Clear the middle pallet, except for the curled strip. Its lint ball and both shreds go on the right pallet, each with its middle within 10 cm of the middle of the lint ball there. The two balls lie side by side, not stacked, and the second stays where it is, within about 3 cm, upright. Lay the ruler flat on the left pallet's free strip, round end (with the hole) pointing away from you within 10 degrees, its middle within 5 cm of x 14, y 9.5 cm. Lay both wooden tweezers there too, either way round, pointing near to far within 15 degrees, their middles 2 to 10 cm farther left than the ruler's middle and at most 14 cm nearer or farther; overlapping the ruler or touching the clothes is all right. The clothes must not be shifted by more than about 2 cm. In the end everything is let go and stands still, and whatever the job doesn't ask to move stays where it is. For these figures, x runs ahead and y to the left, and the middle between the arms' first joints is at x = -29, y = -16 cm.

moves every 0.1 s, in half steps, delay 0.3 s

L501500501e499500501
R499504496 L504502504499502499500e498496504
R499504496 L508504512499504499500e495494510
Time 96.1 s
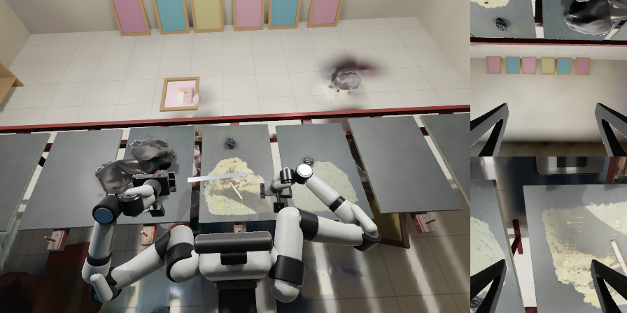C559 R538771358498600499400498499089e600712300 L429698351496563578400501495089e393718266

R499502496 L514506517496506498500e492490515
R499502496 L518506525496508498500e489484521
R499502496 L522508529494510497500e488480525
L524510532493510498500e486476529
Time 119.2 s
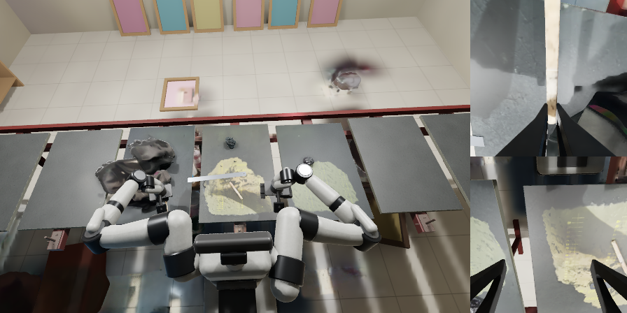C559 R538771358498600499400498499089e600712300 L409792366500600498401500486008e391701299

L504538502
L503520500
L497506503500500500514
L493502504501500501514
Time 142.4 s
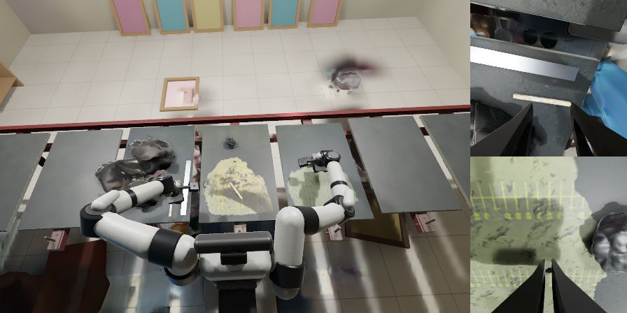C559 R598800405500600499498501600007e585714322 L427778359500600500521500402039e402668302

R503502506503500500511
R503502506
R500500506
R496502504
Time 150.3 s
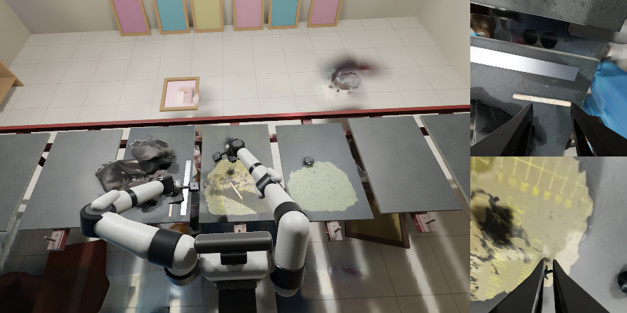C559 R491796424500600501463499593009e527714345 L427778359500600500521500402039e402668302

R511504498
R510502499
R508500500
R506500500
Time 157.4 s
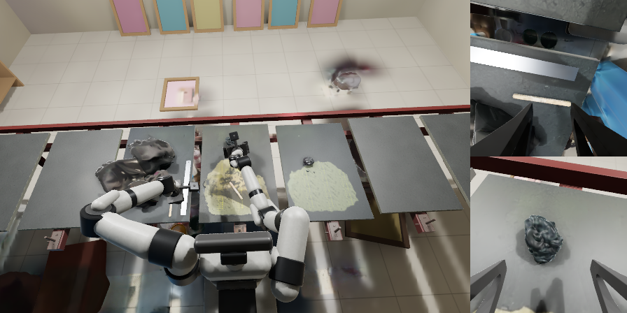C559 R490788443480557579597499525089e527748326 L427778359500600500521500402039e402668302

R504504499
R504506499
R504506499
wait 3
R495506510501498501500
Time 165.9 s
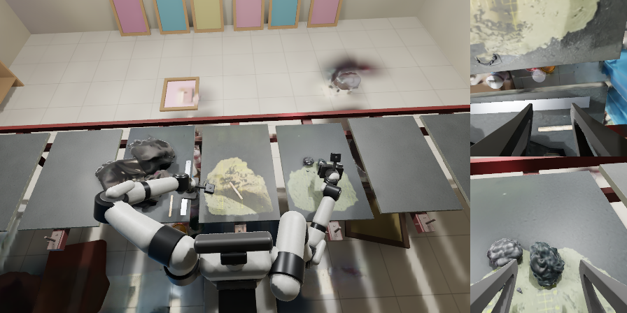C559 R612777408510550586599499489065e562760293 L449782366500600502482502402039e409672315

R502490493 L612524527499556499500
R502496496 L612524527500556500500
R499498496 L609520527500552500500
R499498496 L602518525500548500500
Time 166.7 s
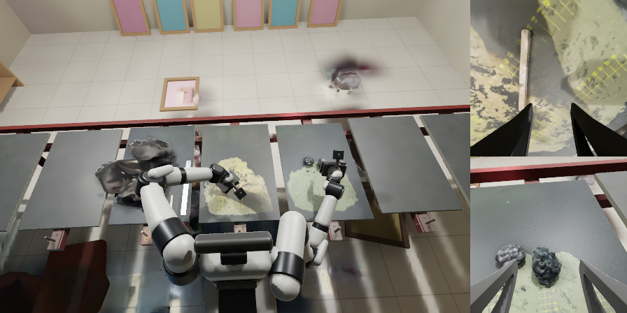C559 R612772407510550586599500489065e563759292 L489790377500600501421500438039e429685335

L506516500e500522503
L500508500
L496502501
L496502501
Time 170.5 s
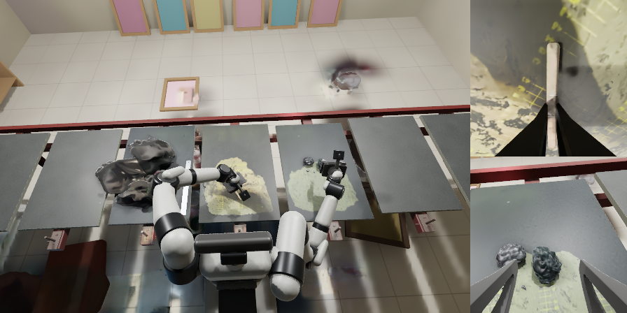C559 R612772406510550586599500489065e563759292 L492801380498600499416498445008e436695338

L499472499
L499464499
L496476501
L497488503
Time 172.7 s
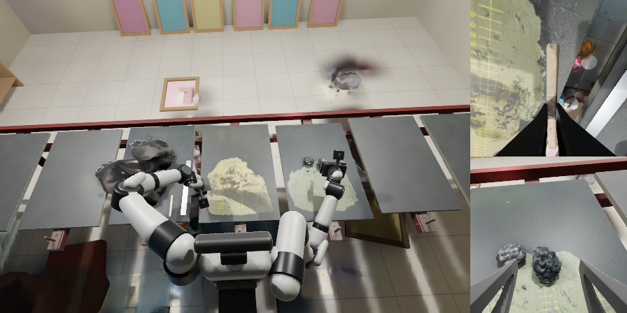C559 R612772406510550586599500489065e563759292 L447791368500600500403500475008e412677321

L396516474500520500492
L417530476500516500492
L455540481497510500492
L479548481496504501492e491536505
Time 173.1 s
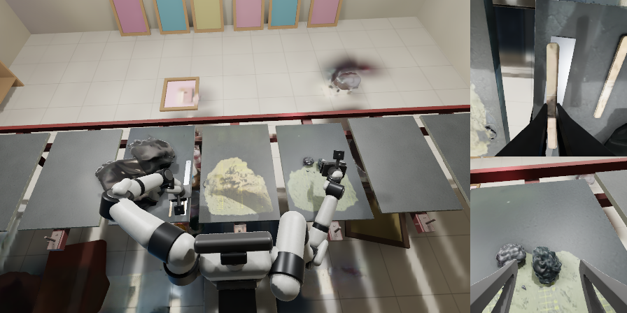C559 R612772406510550586599500489065e563759292 L424792364500600501400500492008e408676315

L496536487e493528504
L500520492
L495508494499502501514
L496504496499502501514
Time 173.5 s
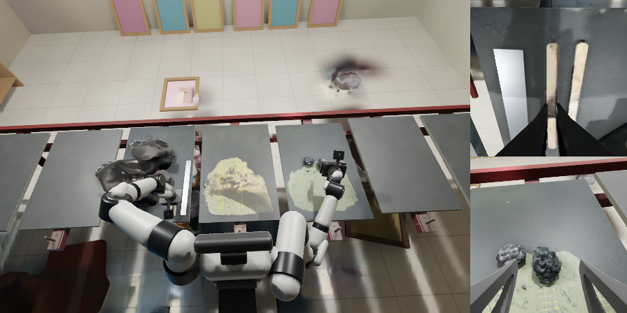C559 R612772406510550586599500489065e563759292 L419799361501600501400501496008e406679315

L496504498500502500512
L496504498
L497504497
L499502496
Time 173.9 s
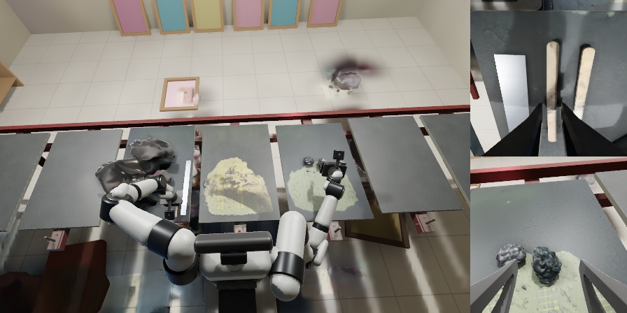C559 R612772406510550586599500489065e563759292 L419799361501600501400501496020e406681315

hold
hold
hold
hold
hold
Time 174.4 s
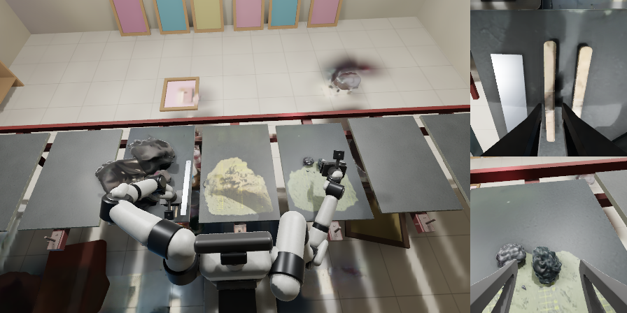C559 R612772406510550586599500489065e563759292 L419799361500600501400500497020e406680314

hold
L499486501
L499474501
L500448503
L501430510
L501412516501498501534
L498402518501498501533
L499410520501500501521
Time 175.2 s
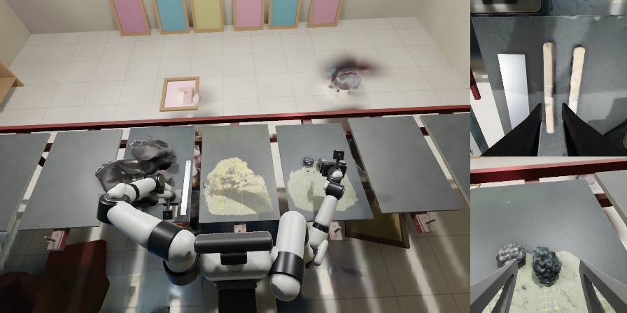C559 R612772406510550586599500489065e563759292 L419792361501600500400501498020e405676312

L499422520
L504446516
L505460512
L503478506e495498491
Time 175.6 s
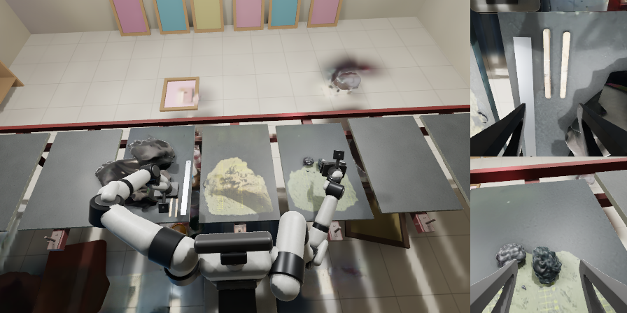C559 R612772406510550586599500489065e563759292 L418776363500600500400500497053e405668308

L503488503e493502493
L501496501
L502504493
L502502496
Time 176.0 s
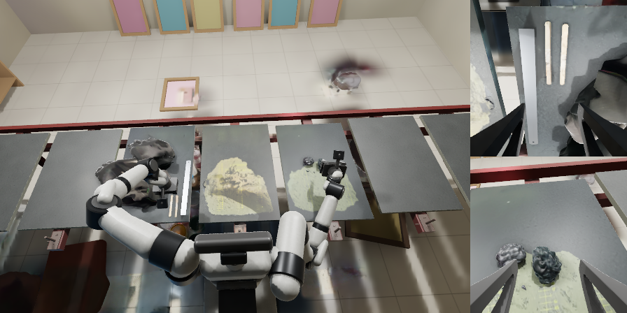C559 R612772406510550586599501489065e563759292 L418770366500600502400500497053e406666306

hold
hold
hold
hold
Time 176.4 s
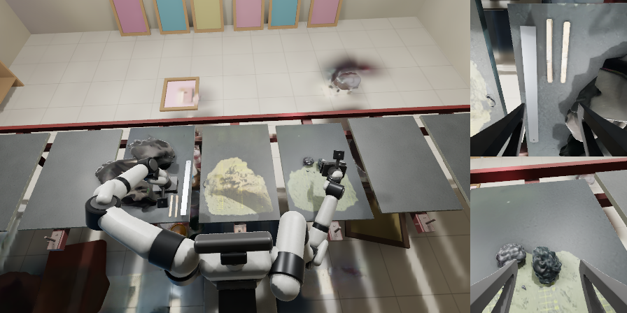C559 R612772406510550586599501489065e563759292 L418771365500600501400500497053e405666306

hold
hold
hold
hold
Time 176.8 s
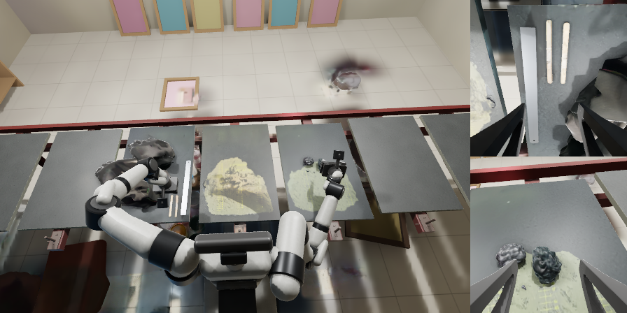C559 R612772406510550586599501489065e563759292 L418771365500600501400500497053e405666306

hold
hold
hold
hold
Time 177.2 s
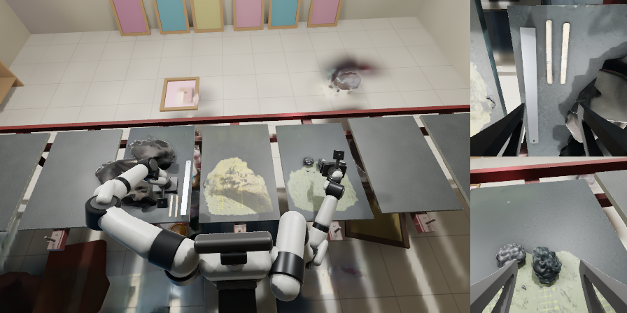C559 R612772406510550586599501489065e563759292 L418771365500600501400500497053e405666306

hold
hold
hold
hold
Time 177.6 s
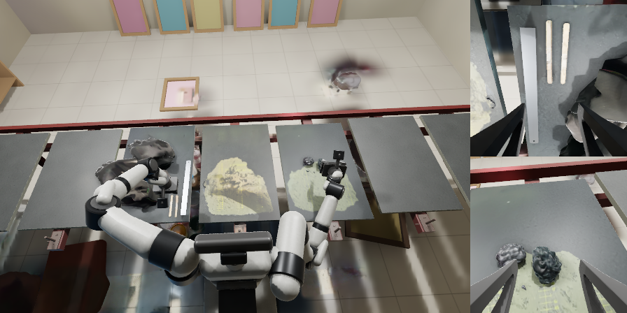C559 R612772406510550586599501489065e563759292 L418771365500600501400500497053e405666306

done
